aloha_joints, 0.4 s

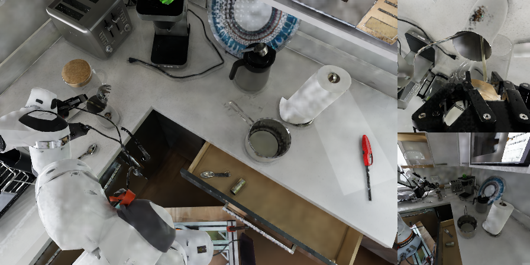R joints 4 -7 40 -125 -50 134 56, 504 348 215, 69 -17 -71, -19 90 -40, 39. Camera 85 -85 1015, 34 0 -94, -1 -100 0
[0.068, -0.123, 0.703, -2.177, -0.878, 2.343, 0.971, 0.45]

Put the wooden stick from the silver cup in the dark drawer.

[0.043, -0.033, 0.700, -2.156, -0.979, 2.395, 1.035, 0.45]
